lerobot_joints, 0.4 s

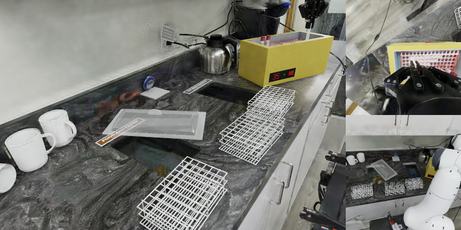R joints -20 24 -27 -89 11 111 -26, 494 -453 216, -1 -1 -100, 40 92 -2, 12. Camera 105 671 414, 66 -57 -49, -68 -73 -7
{"j1.pos": -20.3, "j2.pos": 23.9, "j3.pos": -26.9, "j4.pos": -89.4, "j5.pos": 11.2, "j6.pos": 110.8, "j7.pos": -26.5, "grip.pos": 13}

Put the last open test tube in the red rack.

{"j1.pos": -21.3, "j2.pos": 25.1, "j3.pos": -26.1, "j4.pos": -88.8, "j5.pos": 12.8, "j6.pos": 111.4, "j7.pos": -29.1, "grip.pos": 0}
